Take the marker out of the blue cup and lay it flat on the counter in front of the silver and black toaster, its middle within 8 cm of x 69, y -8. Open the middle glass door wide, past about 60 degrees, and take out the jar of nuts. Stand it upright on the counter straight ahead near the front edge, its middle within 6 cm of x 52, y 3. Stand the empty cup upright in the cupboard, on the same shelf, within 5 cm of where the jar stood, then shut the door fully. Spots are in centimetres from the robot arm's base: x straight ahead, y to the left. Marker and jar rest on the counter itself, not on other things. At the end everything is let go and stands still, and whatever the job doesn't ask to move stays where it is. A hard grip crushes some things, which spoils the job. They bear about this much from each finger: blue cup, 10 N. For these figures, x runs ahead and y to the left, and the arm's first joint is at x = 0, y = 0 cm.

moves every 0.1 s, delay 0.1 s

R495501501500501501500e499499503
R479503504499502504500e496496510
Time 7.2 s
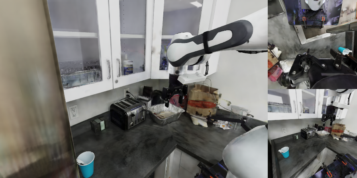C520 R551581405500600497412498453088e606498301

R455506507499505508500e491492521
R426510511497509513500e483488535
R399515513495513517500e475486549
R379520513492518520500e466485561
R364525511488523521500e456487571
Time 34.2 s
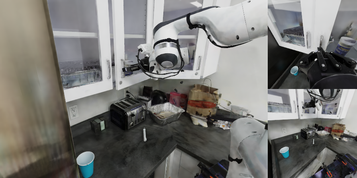C520 R487539438412526540541498591009e610496329

R561499469498490501491
R563499471498491501491
R562499474499491501491
R563499478499492501491
R563499482499492501491
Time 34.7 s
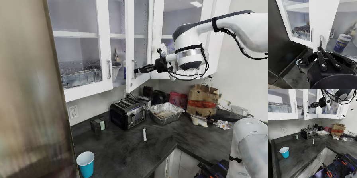C520 R504539430407526527527499596009e628501321

R562499485499493501491
R562499489499493501491
R562499492499494500491
R560499495499494500491
R559499499499494500491
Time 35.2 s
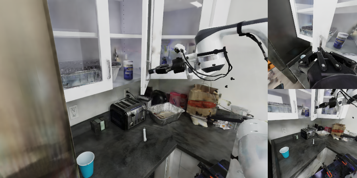C520 R523539426404525514514499599009e636507311

R558499502499494499491
R555499504499493498491
R554499507499493498491
R553499510499492498491
R551499511499492498491
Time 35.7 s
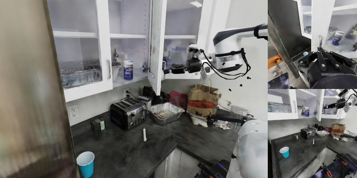C520 R541539426403524505505499600009e640510309

R549499514499491497491
R547499516499490497491
R544499517499489497491
R543499520500489497491
R543499523500489497491
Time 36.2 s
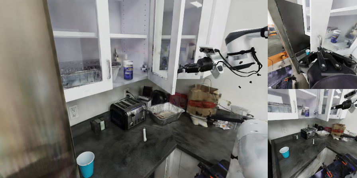C520 R560539431403523494494500600009e641510316

R543499524500489496491
R543500528500489496491
R540500529500490496491
R536500528500491496491
R529500525500493496491
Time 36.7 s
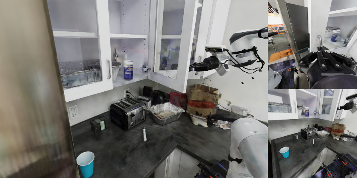C520 R576539439405523480480499598009e643511333

R524500522500494496491
R519500520500495497491
R515500517499495497491
R512500516499496498491
R510500514499497498491
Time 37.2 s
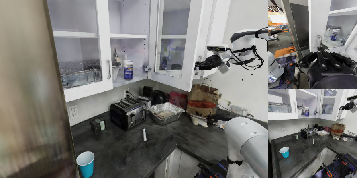C520 R583539445406525475474499596009e644514343

R509500513498497499491
R509500513498498499491
R509500513498498499491
R508500512
R506500511
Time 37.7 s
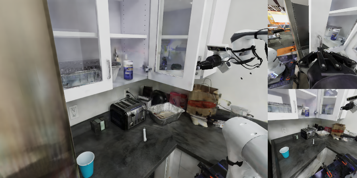C520 R586539447407525473471498596009e646516347

R504500509
R502500507
R501500506
R501500506497499499515
R500500505498499499515
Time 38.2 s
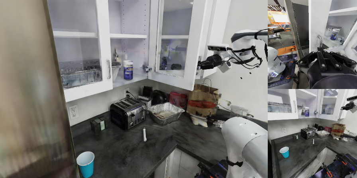C520 R587539448408526472471498596009e647518349

R499500504498499500515
R499503501498499499506
R499504499
R500504498
R500503498
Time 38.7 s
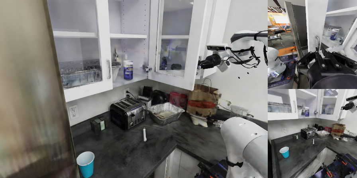C520 R587539450408525471470500595024e648520351

R500502498
R499501498
R499501498
R499501498
hold
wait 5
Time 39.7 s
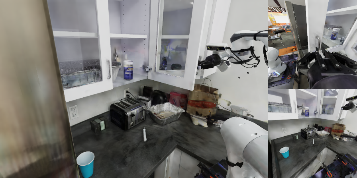C520 R587539450408526471470501595024e648520351

hold
hold
hold
hold
hold
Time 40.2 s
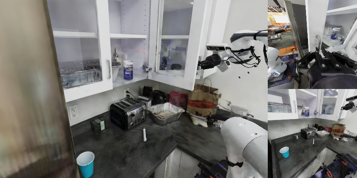C520 R587539449408526471470501595024e648520351

hold
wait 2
R505497502
R510496504
R520494499500501502500
R529492493
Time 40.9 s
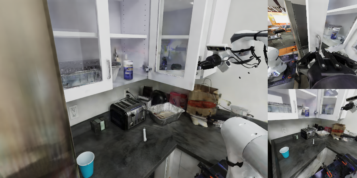C520 R588539449408526471470501595024e648520349

R530492479500501505500
R528493468499501507500
R520495466499502507500
R508497460499502508500
R499500456498502509500
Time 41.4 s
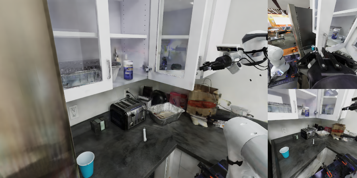C520 R598539441406522473472501596024e650519342

R493501455498502508500
R485504456498504508500
R478505457499505507500
R477506466499506506500
R469508474499508505500
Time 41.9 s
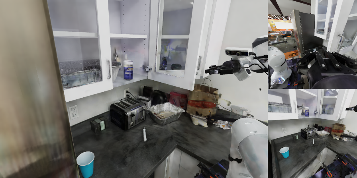C520 R596540422404512474474500597024e649516324

R462509479499509505500
R461508482500509504500
R457508485500509503500
R455507488500509503500
R452506490501510503500
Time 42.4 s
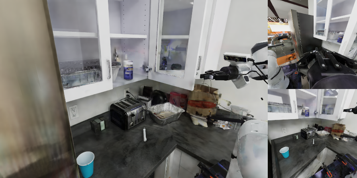C520 R583544414402507482482501598024e644513311

R463503493501508503500
R463502492502508503500
R462500491502508504500
R456499490502509504500
R465496491502508504500
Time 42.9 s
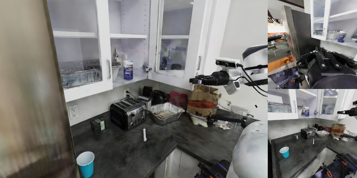C520 R570548412401506489489502599024e639511304

R463496493503509503500
R461495496503510503500
R458495497503511503500
R455496501503511502500
R455496506503512501500
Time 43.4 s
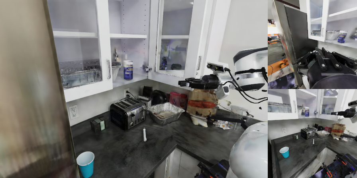C520 R553551410400504500500502600024e637513297

R461495508503512501500
R463493515503512500540
R464491521502513499540
R466490523502512499540
R467489528502512498540
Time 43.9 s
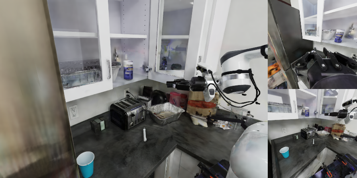C520 R541553415401505513514502599041e636512297

R469489534502512497540
R470489539501512496533e490483529
R478487531502509496524e490485523
R478486535501509496515
R478485540501510496506
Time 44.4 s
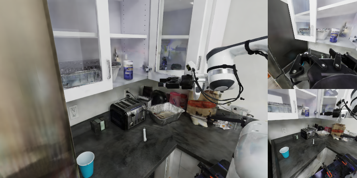C520 R530553425404509527527502596085e634508305

R475484546501511496500
R478485538501509496500
R476485539501509496500
R475484542501510496500
R472482546501512496500
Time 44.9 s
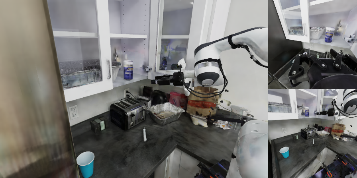C520 R524553438408514538538502592088e626501315

R476483538501509496500
R474483539500510496500
R474483541500511496500
R472481545500512496500
R474482536500509497500
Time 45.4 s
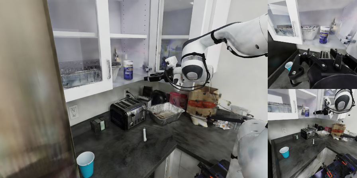C520 R516553453416520550551501586088e613496325

R474482535500509497500
R477482533500509498500
R479480531500509499500
R480480527500507499500
R482480522501506499500
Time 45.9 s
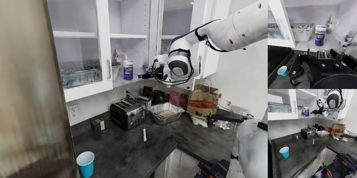C520 R509553464422525557559501581088e601494332

R484479518501506500500
R486479514500505500500
R487478511501504500500
R487478509501504501500
R488478508500504502500
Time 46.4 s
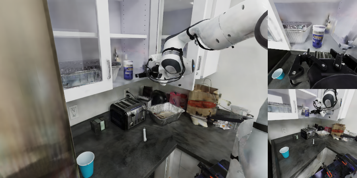C520 R506553470425527561563499578088e595494336

R488478508500504502500
R489478505500503502500
R490478503500503502500
R491478500500502502500
R492478498500502503500
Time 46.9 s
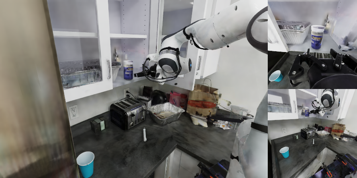C520 R505553472427528562564499576088e592494338

R492478497500501503500
R492478497500501503500
R493480497
R496486496
R500492496
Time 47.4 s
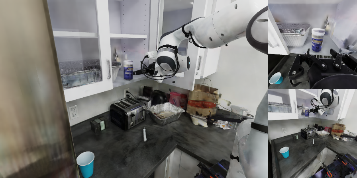C520 R503549472427527563565500576088e592494338

R502497497
R503500498
R502502498
R502503498
R502504498
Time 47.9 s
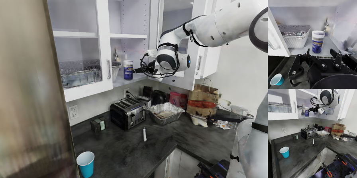C520 R503547472427526563566500576088e593494337

R501503498
R501502499
hold
hold
hold
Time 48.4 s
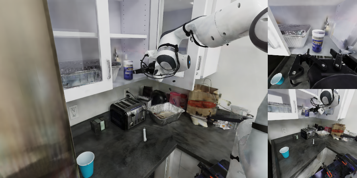C520 R503548471427526563566501576088e592494338

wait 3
R496501503
R493503506500500499500
R485508514499500498500
R476513522498500497500
R466516531498500497500
R459518538497500496500
R459516539498500497500
R461514538498500497500
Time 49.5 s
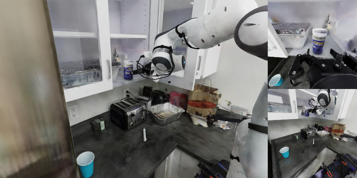C520 R497551476427529562565500576088e586495341

R470509530
R473506527
R476504524
R478503521
R480503519
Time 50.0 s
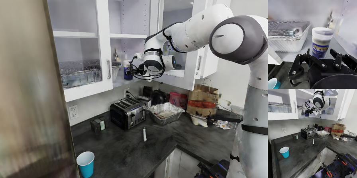C520 R488554484428531562565500576088e575498348

R482504517
R485504514
R488504511
R490503509
R491503508
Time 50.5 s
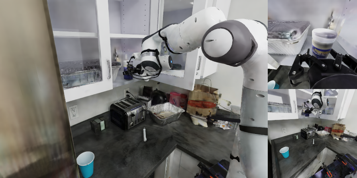C520 R486554487428531562566500575088e572500350

R492503507
R492503507
R493504506500500500460
R495503505500500500460
R497502503500500500460
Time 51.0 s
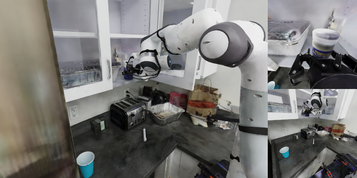C520 R484555488428531562565500576075e570500351

R499500502500500501460
R501499500500500501460
R501499499500500501460
R501499499500500501460
hold
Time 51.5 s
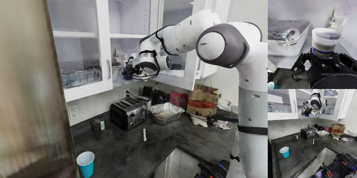C520 R483555489428531562565500576068e569501351

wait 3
R501497499
R501496499
R501492499
R501489499
R501487499
R501485499
R500485498
R500485498
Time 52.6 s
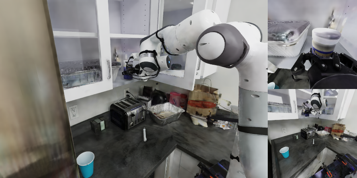C520 R484555489428531562566501576068e569501351

R500485498
R500485498
R500485498
R500487498
R501490498
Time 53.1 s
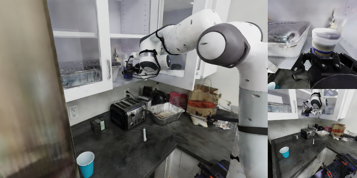C520 R483553489427531562565501576068e570501351

R502495499
hold
R501503500
R500504500
R499504499
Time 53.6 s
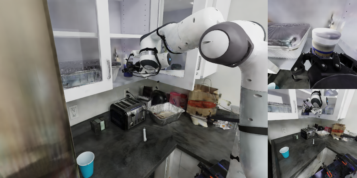C520 R484551489428530562565500576068e571500351

R499504500
R500503500
R500503500
R500503500
R500502500
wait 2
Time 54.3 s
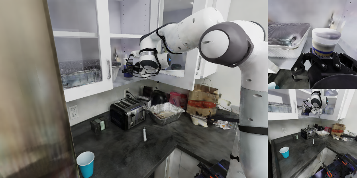C520 R484551488428531562565500576068e571500350

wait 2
R504500496
R508499492
R518499481
R527497470
R528494468
R531493462
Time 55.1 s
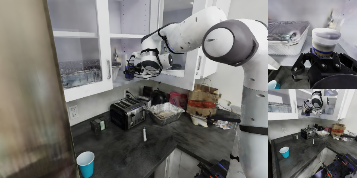C520 R488553485429533562566501575068e575499348

R533493458
R536495454
R528495462
R525501461502498501490
R523506459502498501490
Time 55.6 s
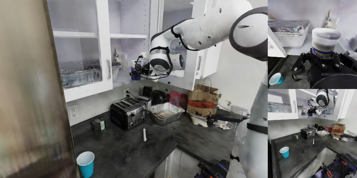C520 R499553474429533562566501575068e586495341

R520510461502498501490
R516517461502497502490
R511523462503497502490
R507524465503496502490
R502527468504495502490
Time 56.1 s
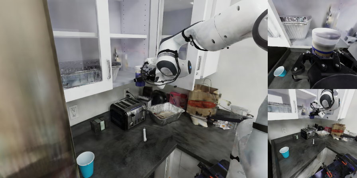C520 R505564463429535561565501576068e594494336

R499528471504495503490
R498530474504496504490
R499520481504497504490
R499520483505497503490
R499522485505497503490
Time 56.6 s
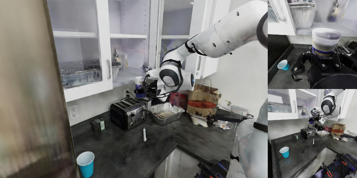C520 R505578453426536557562502579068e595494336

R498528484505497503490
R499522489505498503490
R500526491505499503490
R501528493505499503490
R502533492505499503490
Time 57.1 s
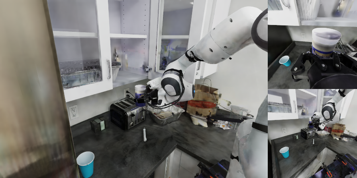C520 R504589447424535554559502581068e593494337

R503524496504499503490
R504527498504499502490
R505528500505500503490
R507533500505500503490
R507526502505500503490
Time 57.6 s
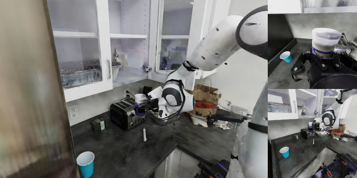C520 R504605442421535551555502583068e586495342

R509528503505500502490
R509530505505500502490
R510535505505500503490
R509527506505501503490
R510530508505500502490
